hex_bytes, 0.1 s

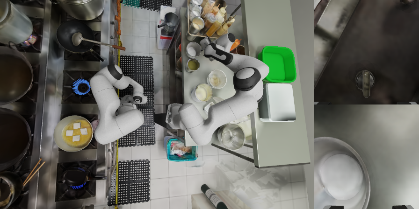R 570 908 572, -14 98 16, 63 21 -74, 40. L -211 1183 155, -99 17 0, 15 87 47, 57. Camera 1045, 15 98 9, 99 -15 0

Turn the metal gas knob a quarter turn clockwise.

8008008008008008007C97F481688382C810817B3A
